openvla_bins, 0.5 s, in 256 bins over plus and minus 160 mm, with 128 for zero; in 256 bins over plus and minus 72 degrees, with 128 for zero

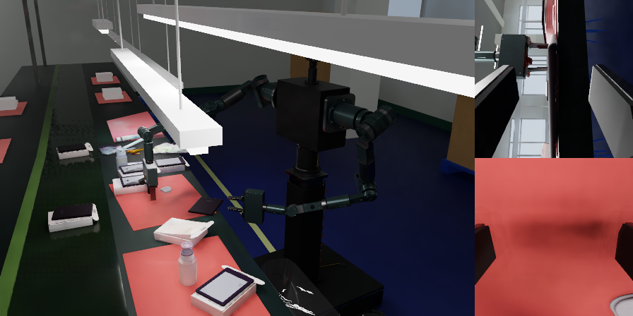R -399 168 2017, 0 94 33, -34 -31 89, 77. L -30 208 1990, -96 -10 28, 0 94 35, 45. Base. Camera 883, 0 -94 -34

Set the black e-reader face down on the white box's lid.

142 121 153 128 120 125 243 128 128 128 128 128 128 142 128 128 128
